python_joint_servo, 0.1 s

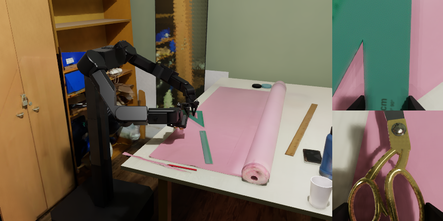R joints -45 16 38 -57 -37 74 50, 475 -37 72, -7 65 -76, 100 9 -1, 68. L joints 43 -47 -61 78 59 -16 -62, 462 283 28, 16 -18 -97, -69 -73 2, 39. Camera 996 -1663 796, -33 88 -34, 94 35 0
right.servo_j([-0.789, 0.271, 0.666, -0.990, -0.646, 1.300, 0.875])
right.gripper.move(0.068)
left.servo_j([0.757, -0.819, -1.065, 1.370, 1.022, -0.284, -1.091])
left.gripper.move(0.039)

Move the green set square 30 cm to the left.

right.servo_j([-0.808, 0.295, 0.701, -1.001, -0.654, 1.285, 0.865])
right.gripper.move(0.026)
left.servo_j([0.769, -0.834, -1.051, 1.350, 1.031, -0.305, -1.071])
left.gripper.move(0.034)
